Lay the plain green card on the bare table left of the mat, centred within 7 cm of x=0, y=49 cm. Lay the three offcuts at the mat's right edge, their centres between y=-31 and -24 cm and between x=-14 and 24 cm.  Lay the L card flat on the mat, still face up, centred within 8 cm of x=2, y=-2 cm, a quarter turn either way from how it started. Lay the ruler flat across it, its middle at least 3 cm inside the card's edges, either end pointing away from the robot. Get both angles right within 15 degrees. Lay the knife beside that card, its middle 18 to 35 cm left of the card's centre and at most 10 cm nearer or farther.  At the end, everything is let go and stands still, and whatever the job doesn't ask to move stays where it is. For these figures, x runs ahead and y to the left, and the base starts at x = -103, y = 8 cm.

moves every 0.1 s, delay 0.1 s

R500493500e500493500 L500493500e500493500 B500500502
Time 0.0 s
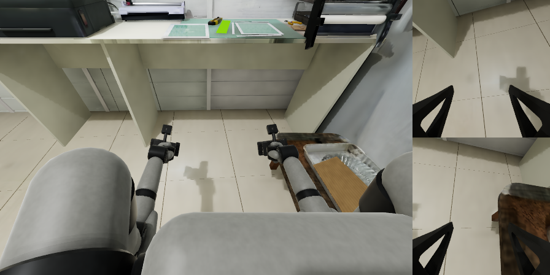C546 R579651388512565575598481501089e571598270 L446652388490566574598519495089e453599271

R500487500e499487500 L501486501e500486500
R501482500e499481500 L501480501e500480500
R500480499e500479500 L501479500e500479500
R500479499e500478500 L501479500e500478500
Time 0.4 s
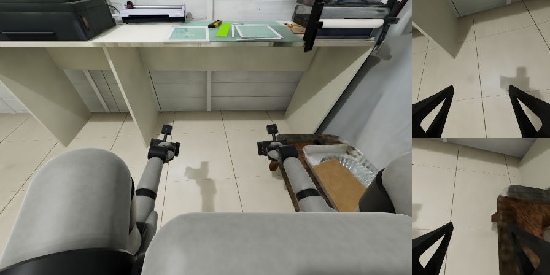C545 R580652387511565575598481502089e573601269 L447654386490566574598519496089e456601268

R501480499e500478500 L500478500e500478500
R500479500e499479500 L500478500e500478500
R500479500e499479500 L500479500e500478500
R500480499e500479500 L501478501e500478500
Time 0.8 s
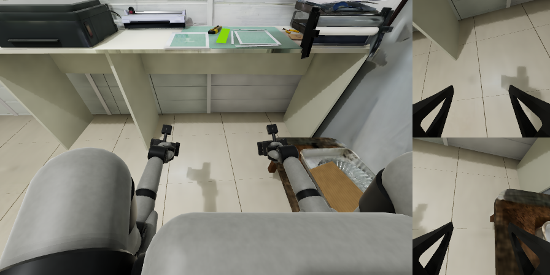C546 R581652382512565575598481501089e572601265 L448653384491566574598519495089e455601266

R500480499e500478500 L501478500e500478500
R500479500e500478500 L500479500e500478500
R500479500e499478500 L500478500e500478500
R501479500e499479500 L500479500e500478500
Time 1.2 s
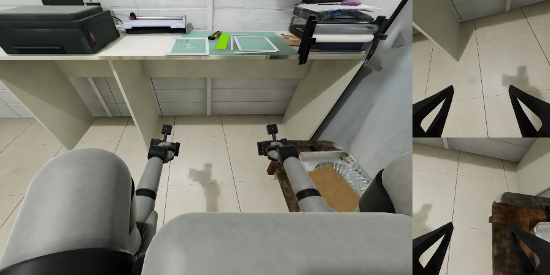C547 R589655383513565575598481500089e579604266 L456657385492566574598519494089e461604268

R501479500e500479500 L500479500e500478500
R500479499e500478500 L501478500e500478500
R500479499e500478500 L501478500e500478500
R500480499e499478500 L500478500e500478500
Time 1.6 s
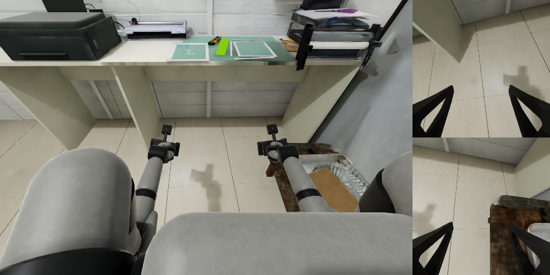C546 R583656385512565575598481501089e574604267 L450657386491566574598519495089e457604268

R500480500e499479500 L500479500e500478500
R500480499e499479500 L500479500e500478500
R500479499e500479500 L500479500e500478500
R500480499e500479500 L501478500e500478500
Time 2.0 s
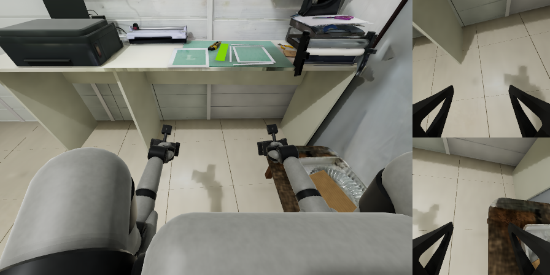C546 R582653388511565575598481502089e574601270 L449654387490566574598519496089e457601270

R500480499e500479500 L501478500e500478500
R500480499e499479500 L500478500e500478500
R501480499e499479500 L500478500e500478500
R500480499e500479500 L500478500e500478500
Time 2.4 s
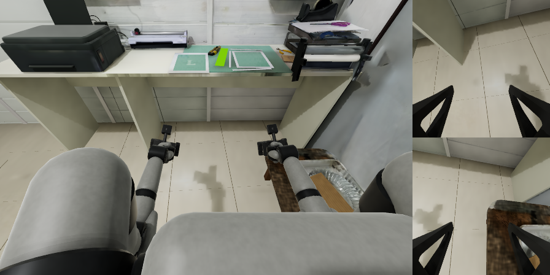C546 R584654387511565575598481502089e576603269 L451655386490566574598519496089e459603268

R500480499e500479500 L500478501e500478500
R500480499e499479500 L501478501e500478500
R500480499e499478500 L501478500e500478500
R500479499e500478500 L500478500e500478500
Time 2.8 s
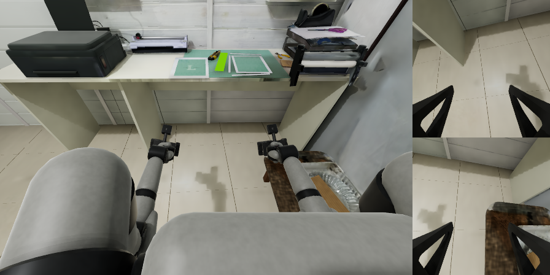C546 R583653386512565575598481501089e575601268 L450654386491566574598519495089e457601269

R500480499e500478500 L500479500e500478500
R500480499e499479500 L500479500e500478500
R501480499e499479500 L500479500e500478500
R500480499e499479500 L500478500e500478500
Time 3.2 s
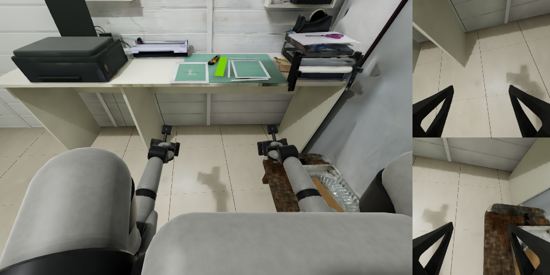C546 R581652386511565575598481502089e573601268 L448653386490566574598519496089e456601268

R500480499e500479500 L501478500e500478500
R500480499e500479500 L501479500e500478500
R500480499e500479500 L500479500e500478500
R500480499e499479500 L500478500e500478500
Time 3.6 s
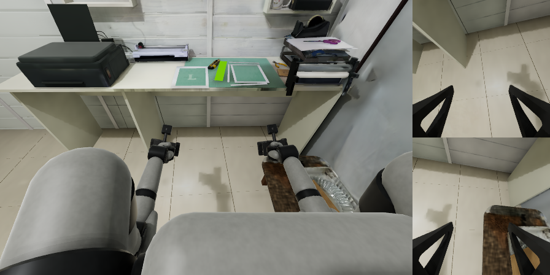C546 R582654386511565575598481502089e573602268 L449655386490566574598519496089e456602268

R500480500e499479500 L500479500e500478500
R500480499e500478500 L500479500e500478500
R500479499e500478500 L500479500e500478500
R500479499e499478500 L500478500e500478500
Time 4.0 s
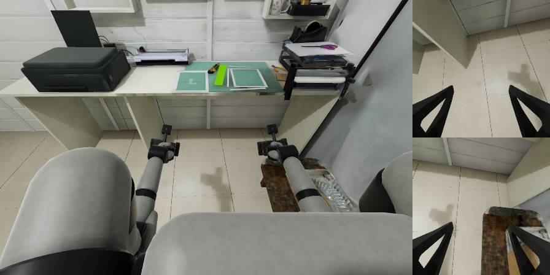C545 R584655389513565575598481500089e574603271 L451656391492566574598519494089e457603273

R500480499e499479500 L500478500e500478500
R500480499e499479500 L500478500e500479500
R500480499e500479500 L501479500e500479500
R500480500e500479500 L501479500e500478500
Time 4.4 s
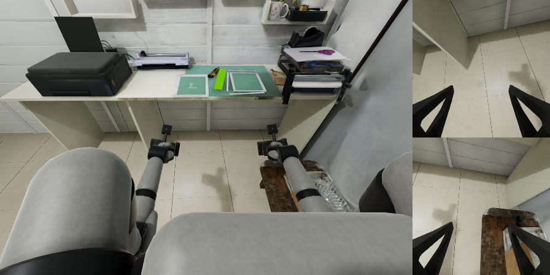C546 R581654384512565575598481500089e571603266 L448655386491566574598519494089e454603268

R500479500e499478500 L500478500e500478500
R500479500e499478500 L500478500e500478500
R500479499e500478500 L501478500e500478500
R500479499e500479500 L500478500e500478500
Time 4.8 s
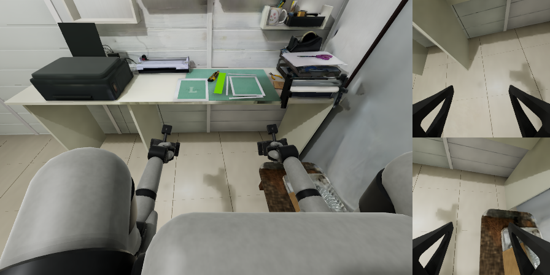C546 R581653384512565575598481501089e572602266 L448654385491566574598519495089e455602267

R501479499e499479500 L500478500e500478500
R500482499e499481500 L501480500e500480500
R499489500e500488500 L500487501e500487500
R500495499e500494500 L500493501e500494500
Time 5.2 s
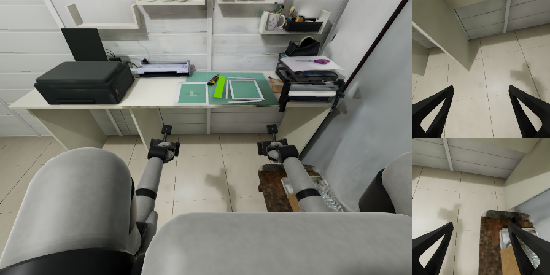C546 R582652386511565575598481502089e575601268 L449653385490566574598519496089e457601268

Re500498500 L500498500e500498500
Re499499500 Le500499500
Re499500500 Le500499500
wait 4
R499495502497498498460 L502492503496503503460
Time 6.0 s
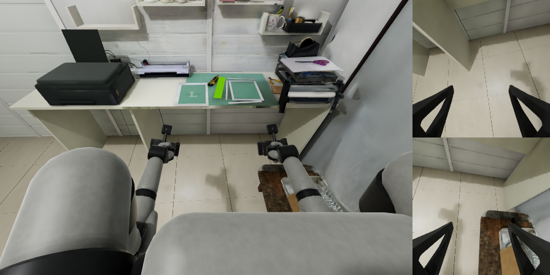C546 R582657389511565575598481501089e574605272 L449659389490566574598519495089e455605272

R498489504494496495460 L503485505493505506460
R496470513488490489460 L505463515487512513460
R495454520483484485460 L505447522481517518460
R495440527481481482462 L503432529478520522462
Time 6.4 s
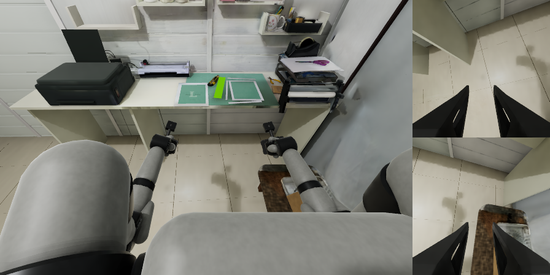C546 R579651390512577563594471518022e578597280 L453651391491580560592530475024e451594283

R499438527479481480478 L499428530476520524477
R500441523476481479500 L497429526476520524500
R502438523477481479500 L496428524477520524500
R504435520478482479500 L494431515477520524500
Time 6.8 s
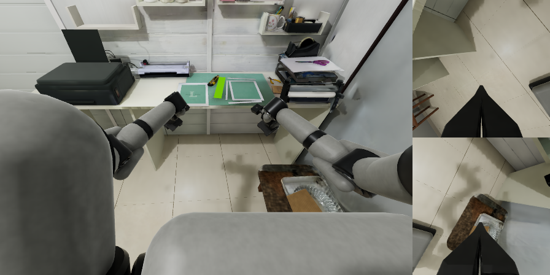C546 R577633397522590537572460556000e581569301 L453629397475592529566538436000e450562304

R500437516478482480500 L501434510476521523500
R495442507480479485500 L500438493483524505500
R495446499481479488500 L496440477488526487500
R506452482486479503500 L471452450489523479500
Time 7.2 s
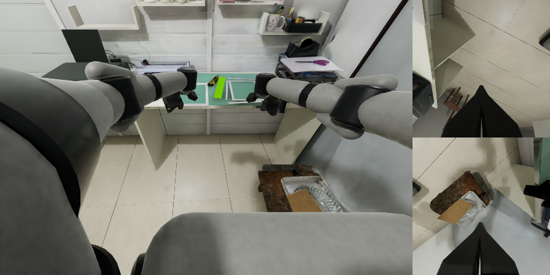C546 R576613399536592517542468585000e575541309 L461608395479596515531521407000e452536306

R513468481493488509500 L458470463495509489500
R526467469494488515500 L465479454494511486500
R527471450491482521500 L483483442492520479500
R531469434490480524500 L472477435492518478500
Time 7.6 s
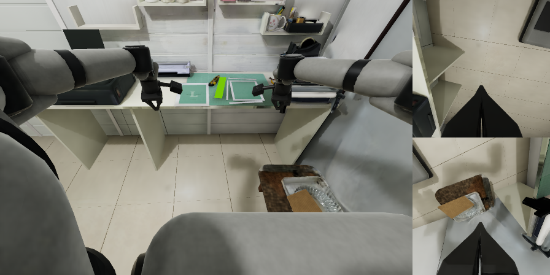C546 R577601386509599512521486597000e592528297 L452596375506600508508507401000e428524289

R540472438492485520500 L465483455494509486500
R534477444493487518500 L481491469495506491500
R518485461495490513500 L501498486498505495500
R511493473496494507500 L502499495
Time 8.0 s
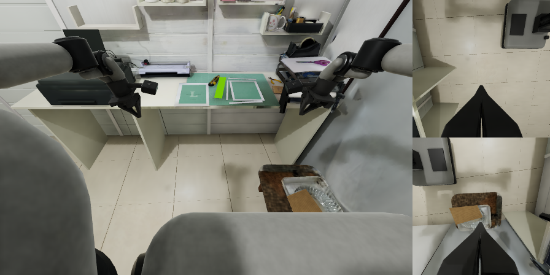C546 R590592365483598504504497600000e609520277 L441591363520598501500501400000e419519275

R503498486497496503500
R499498494498498502500
R498499498
R499499498
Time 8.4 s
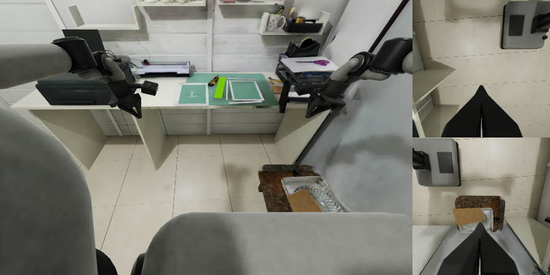C546 R590591362480598502501498600000e611519274 L441592362520598500500501400000e419519274

R499499497
R499499497
hold
hold
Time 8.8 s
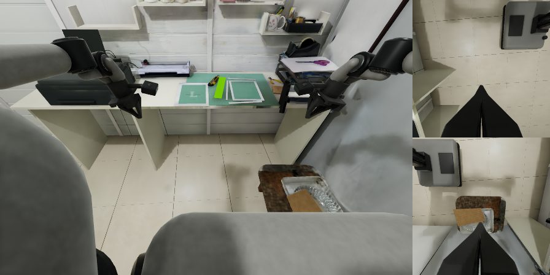C546 R590591362479598501501499600000e611519274 L441592362520598500500501400000e419519274

hold
B505500500
B510499500
B515499500
B518499500
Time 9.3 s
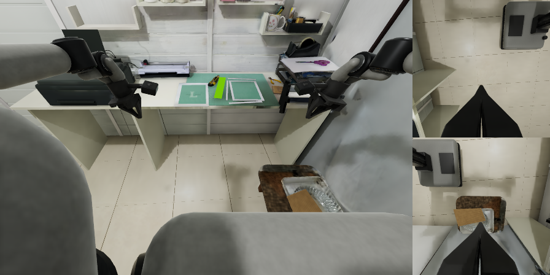C546 R590591363479598501501500600000e611519275 L441591363520598500500501400000e419519275

B520499500
B520499500
B520499500
B520498500
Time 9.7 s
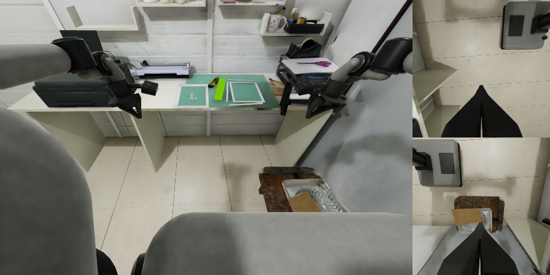C545 R591588362479598501501500600000e612515273 L442588362520598501500501400000e420516274

B519498500
B519498500
B519498500
B519498500
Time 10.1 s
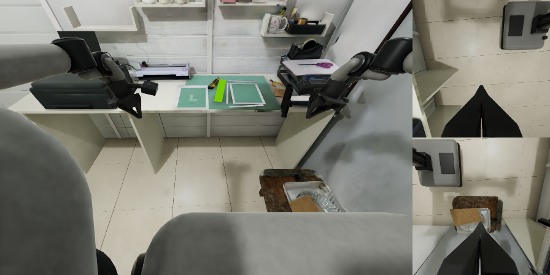C546 R592592363479598500500500600000e614520275 L443592362520598501500501400000e421520274

B520498500
B520499500
B520499500
B519499500
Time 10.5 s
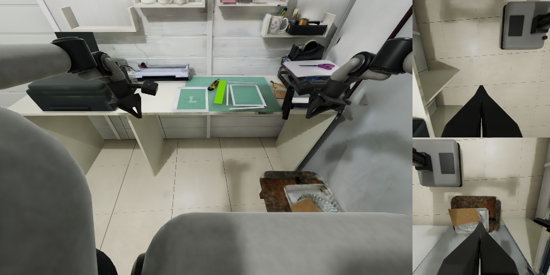C546 R588589360479598501500500600000e609516272 L439589360520598501500501400000e417516272

B519498500
B519498500
B519498500
B520498500
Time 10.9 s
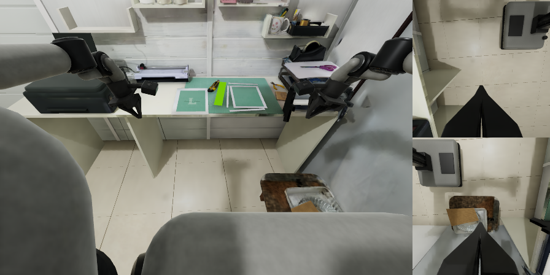C546 R594590360479598501500500600000e615517272 L445590360520598501500501400000e423518272

B520499500
B520499500
B520498500
B519498500
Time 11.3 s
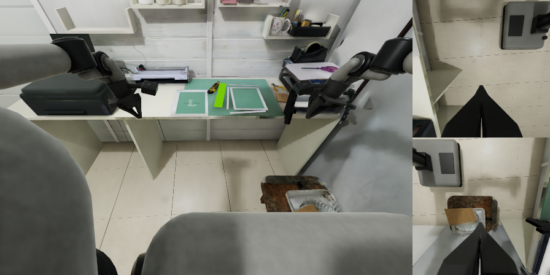C546 R589587361479598501501500600000e609515272 L440587362520598500499501400000e417515274

B519498500
B519498500
B519499500
B520499500
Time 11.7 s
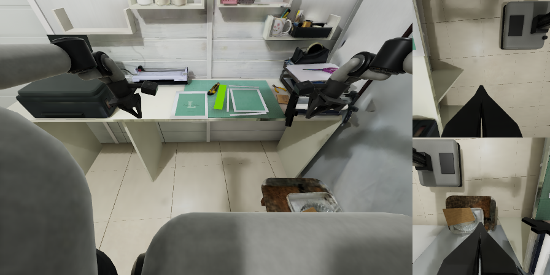C546 R591586358479598500500500600000e613513271 L442586357520598501501501400000e420513269

B520499500
B520498500
B519498500
B519498500
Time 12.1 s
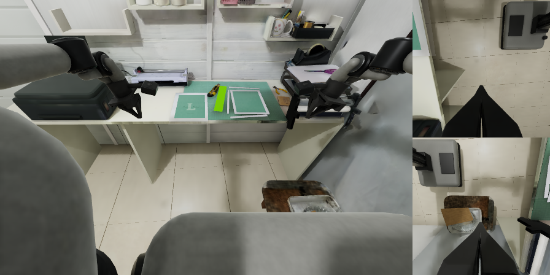C546 R590588362479598501501500600000e611516273 L441588362520598500500501400000e418516274

B519498500
B519498500
B520498500
B520499500
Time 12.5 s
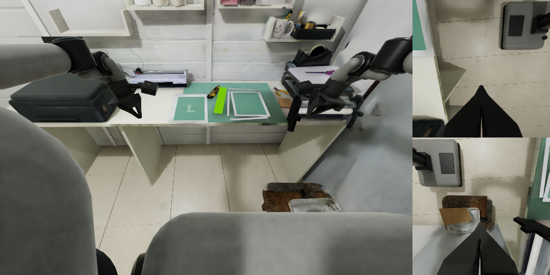C545 R591586360479598501502500600000e612514272 L443586362520598500499501400000e419514274

B520499500
B520499500
B519498500
B519498500
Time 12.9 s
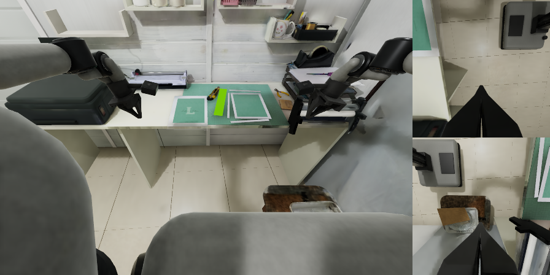C546 R590590359479598501501500600000e611517271 L442590360520598500499501400000e419518272

B519498500
B519498500
B520499500
B520499500
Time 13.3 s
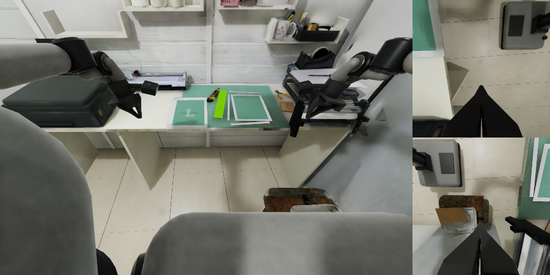C546 R587587365479598500499500600000e610515278 L439588363520598501502501400000e418515274

B520499500
B520498500
B519498500
B519498500
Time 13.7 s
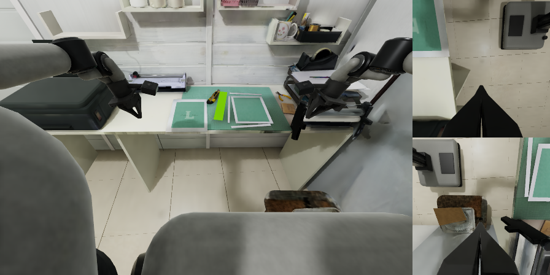C546 R591588361479598500500500600000e613516273 L442589361520598501500501400000e420516272

B519498500
B519498500
B520498500
B520499500
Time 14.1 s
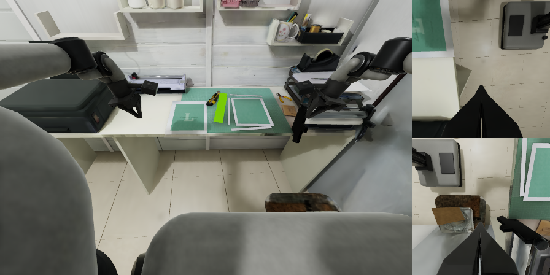C545 R594584358479598500500500600000e616511270 L445584357520598501501501400000e423511269

B520499500
B519499500
B519498500
B519498500
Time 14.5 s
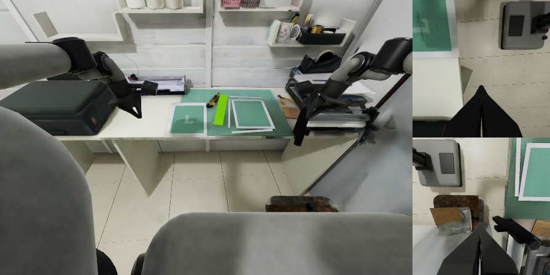C545 R589587363479598500499500600000e612515275 L440587361520598501501501400000e419515272

B519498500
B520498500
B520499500
B520499500
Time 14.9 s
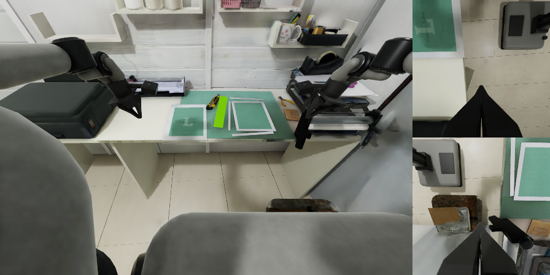C545 R588586362479598500500500600000e610513274 L440586361520598501500501400000e418513273

B520499500
B519498500
B519498500
B519498500
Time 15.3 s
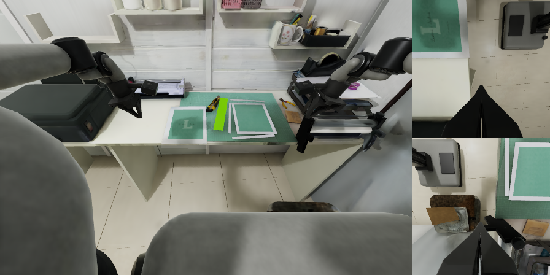C546 R593590360479598501501500600000e614517272 L444590361520598501500501400000e422517273

B519498500
B520498500
B520498500
B520499500
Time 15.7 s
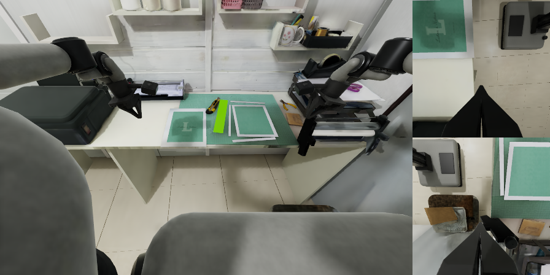C546 R590588359479598501501500600000e611515271 L442588361520598500499501400000e418515273

B519499500
B519499500
B519498500
B519498500
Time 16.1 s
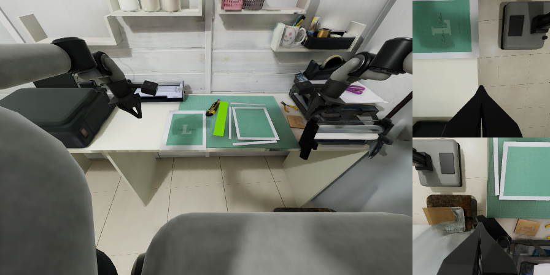C546 R588587360479598500500500600000e610515272 L439587360520598501500501400000e417515272

B520498500
B520498500
B520499500
B520499500
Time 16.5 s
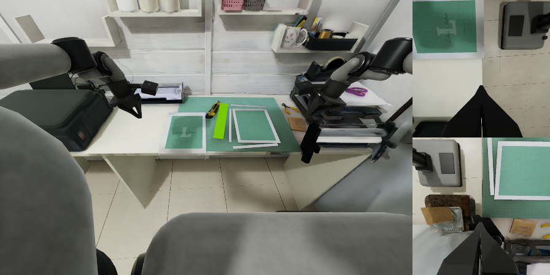C546 R590588358479598501502500600000e610515269 L442588360520598500498501400000e418516272

B519499500
B519498500
B519498500
B519498500
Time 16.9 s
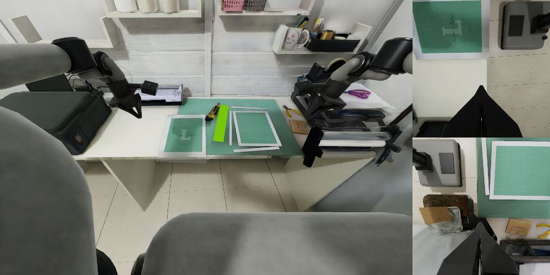C546 R587587355479598501502500600000e607515267 L438587357520598500499501400000e415515269

B520498500
B520498500
B520498500
B519499500
